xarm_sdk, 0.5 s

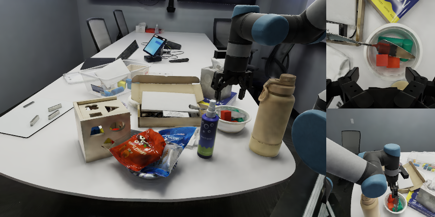R 407 -126 134, 1 0 -100, -56 -83 0, 85. Camera 104 578 429, 59 -68 -43, -74 -67 4
arm.set_servo_cartesian([407.2, -126.4, 133.9, -179.9, -0.4, -33.9])
arm.set_gripper_position(850)

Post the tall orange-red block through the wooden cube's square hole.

arm.set_servo_cartesian([404.6, -128.2, 126.0, -179.9, 0.0, -33.8])
